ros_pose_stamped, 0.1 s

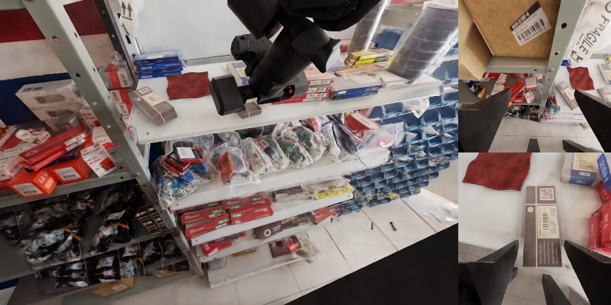R 382 -49 20, 60 13 -79, 19 -98 -1, 62. L 348 308 292, 77 -1 -63, 0 -100 1, 86. Camera 46 79 232, 68 -17 -71, -25 -97 0
right_pose: {position: {x: 0.3815, y: -0.0486, z: 0.0205}, orientation: {x: -0.942, y: -0.089, z: -0.321, w: 0.038}}
right_gripper: {position: 0.0615}
left_pose: {position: {x: 0.3480, y: 0.3084, z: 0.2922}, orientation: {x: 0.904, y: 0.004, z: 0.427, w: 0.005}}
left_gripper: {position: 0.0860}

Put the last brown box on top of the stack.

right_pose: {position: {x: 0.3839, y: -0.0481, z: 0.0155}, orientation: {x: -0.942, y: -0.091, z: -0.322, w: 0.038}}
right_gripper: {position: 0.0600}
left_pose: {position: {x: 0.3479, y: 0.3086, z: 0.2921}, orientation: {x: 0.904, y: 0.004, z: 0.428, w: 0.004}}
